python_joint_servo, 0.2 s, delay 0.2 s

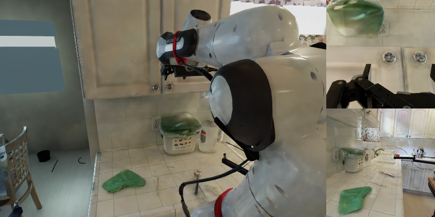R joints -10 -25 7 -119 10 141 -10, 590 -5 583, 71 3 -70, -4 100 0, 89. Camera -268 257 730, 92 -22 -31, -24 -97 0
arm.servo_j([-0.180, -0.429, 0.123, -2.084, 0.176, 2.457, -0.181])
arm.gripper.move(0.089)

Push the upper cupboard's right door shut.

finish()
